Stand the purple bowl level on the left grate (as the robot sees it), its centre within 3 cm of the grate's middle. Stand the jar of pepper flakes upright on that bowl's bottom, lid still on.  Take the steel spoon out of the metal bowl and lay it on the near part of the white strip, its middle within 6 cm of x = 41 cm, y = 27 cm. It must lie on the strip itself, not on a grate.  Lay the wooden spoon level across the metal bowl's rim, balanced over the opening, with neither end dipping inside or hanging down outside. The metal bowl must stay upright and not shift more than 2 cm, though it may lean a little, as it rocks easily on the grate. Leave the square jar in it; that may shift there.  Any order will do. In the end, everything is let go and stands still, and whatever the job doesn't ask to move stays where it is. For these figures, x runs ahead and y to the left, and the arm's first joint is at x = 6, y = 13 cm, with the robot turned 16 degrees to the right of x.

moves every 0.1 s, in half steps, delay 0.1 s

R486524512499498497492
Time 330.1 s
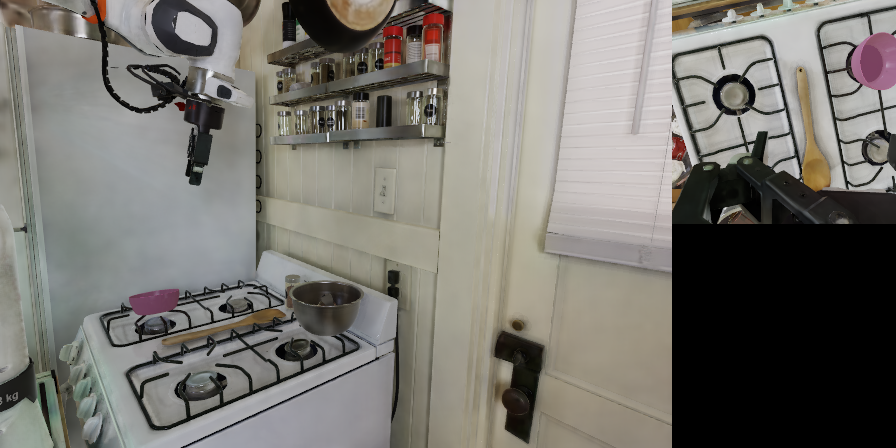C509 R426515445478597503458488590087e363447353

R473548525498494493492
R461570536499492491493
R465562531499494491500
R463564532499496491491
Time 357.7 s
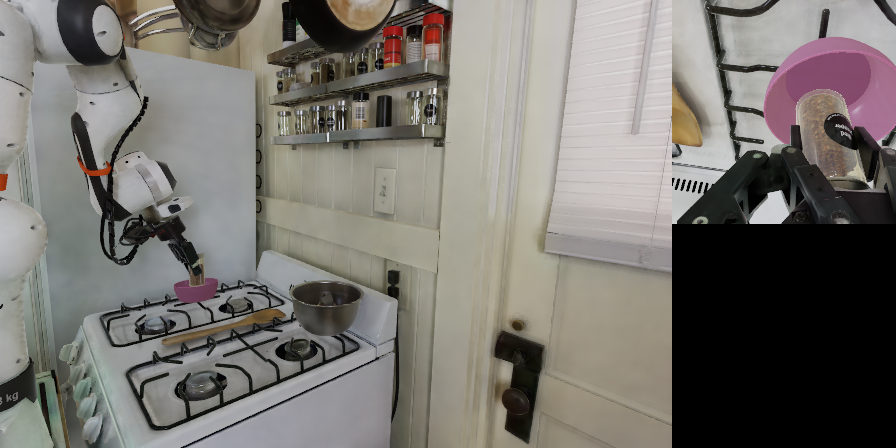C509 R404583507540590517437514576042e389453403

R495528515506502502490
R495524515506502500490
R497522518508502500490
R497524518508502500490
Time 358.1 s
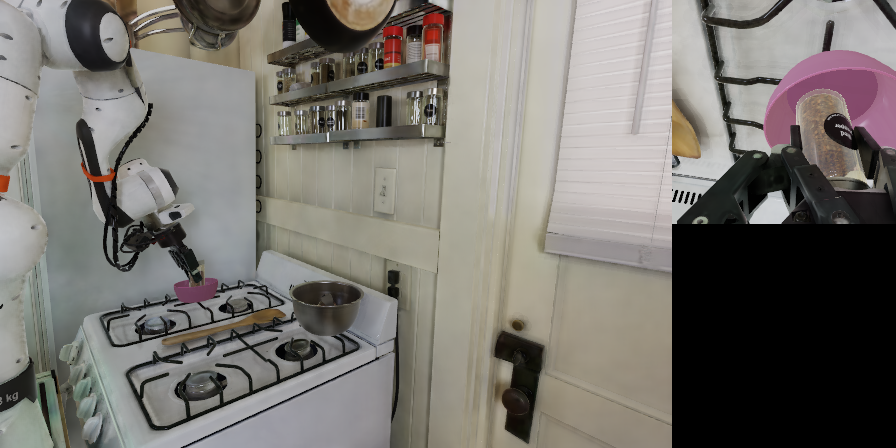C509 R404587506540590516437514576042e390454405

R497526518508502500490
R497526518506502500490
R497520518506502500490
R494514519506500500490
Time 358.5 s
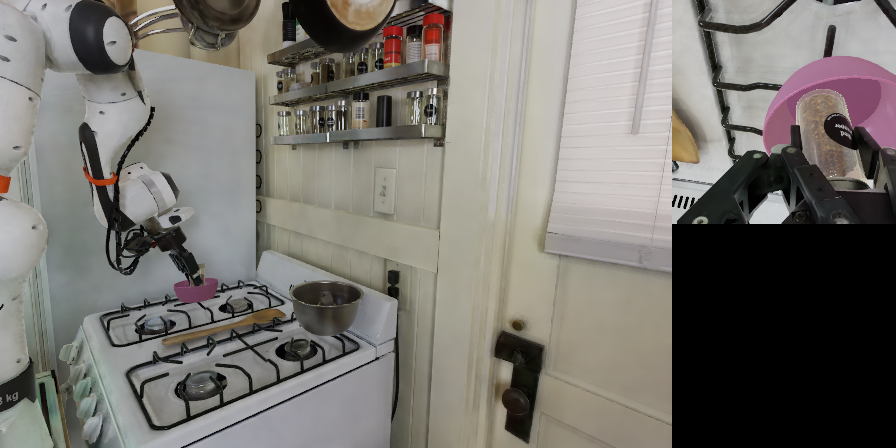C509 R404589506540590516437514577042e390455406

R496510520508500500490
R496508520508500500490
R496508520508502500490
R497508518506502500490
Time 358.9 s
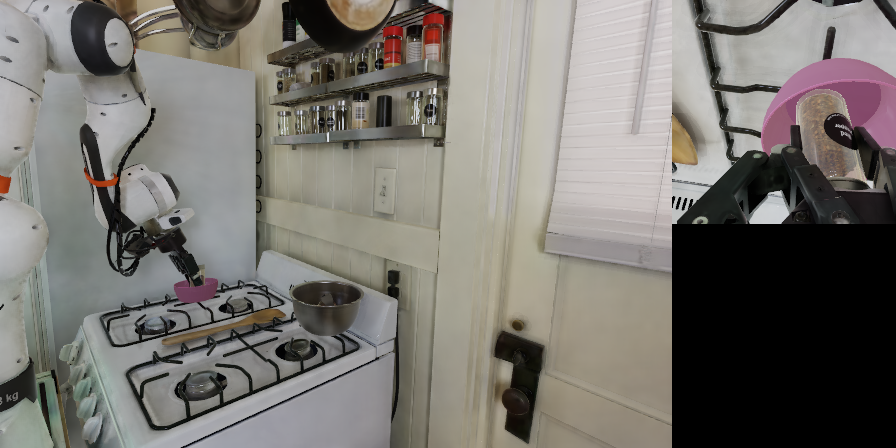C509 R404590506540590517437513577042e391456407

R495508515
R496506511
R498504508
hold
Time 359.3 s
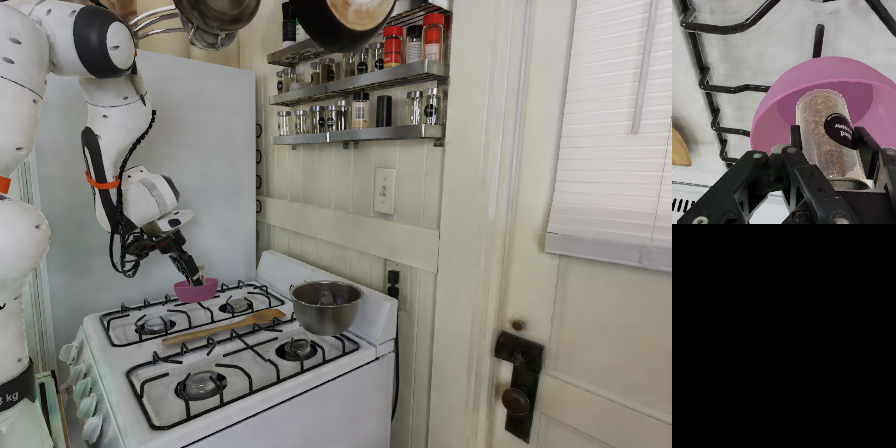C509 R403591508540590518438512577042e390456408

hold
hold
hold
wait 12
R501498498500500500528
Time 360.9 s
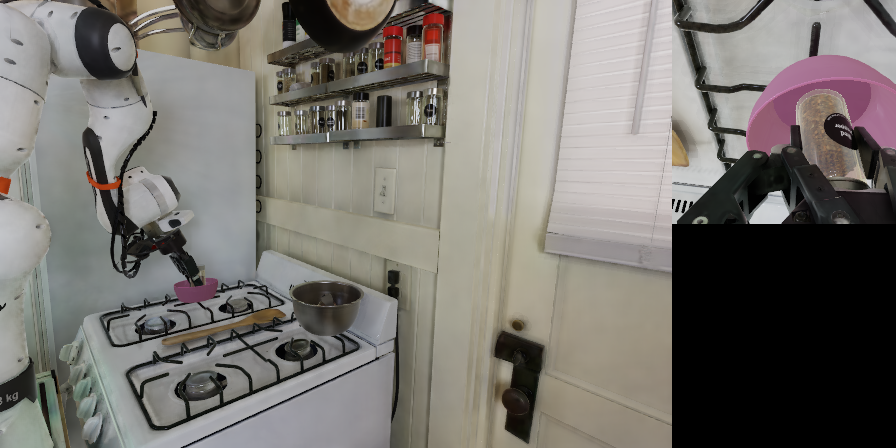C509 R403591509540590518438512577042e391457409

R501498498500500500528
R501498498500500500528
R501498498500500500521
R501498498500500500511
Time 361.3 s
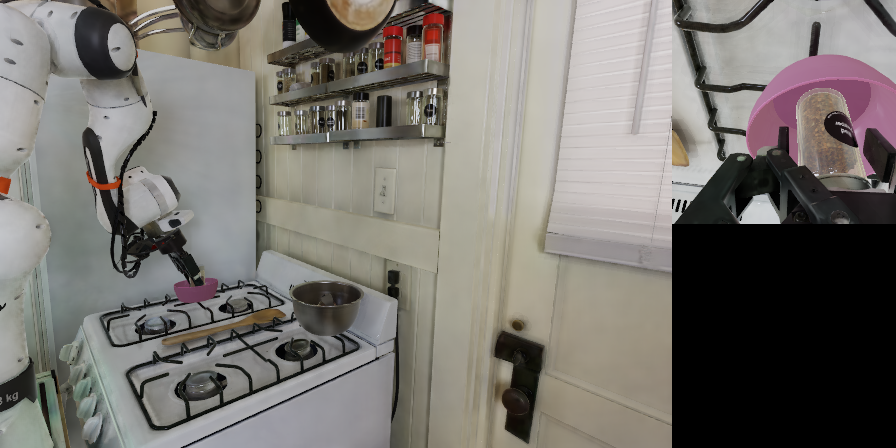C509 R403591509540590519438512577068e391456408

hold
hold
hold
R501502496
R501502496
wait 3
R482458490
R466416483
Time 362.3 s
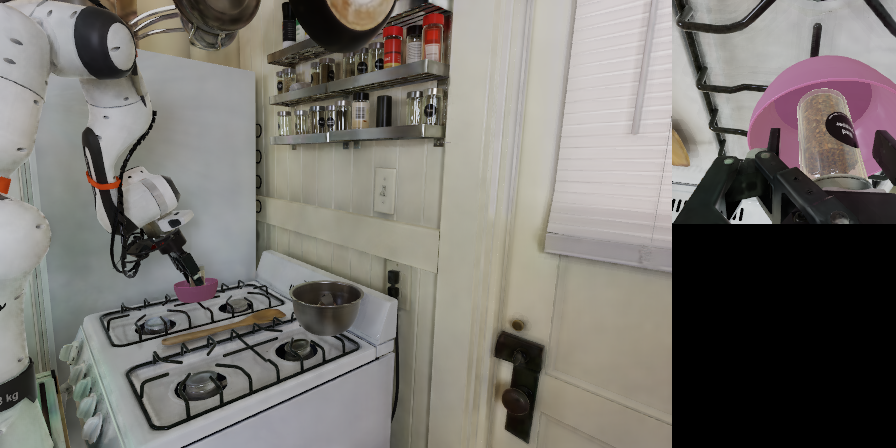C509 R403590508540590519438512577070e389455406

R456382467
R459360451497500501500
R498392432493500508490
R535430421488502517490
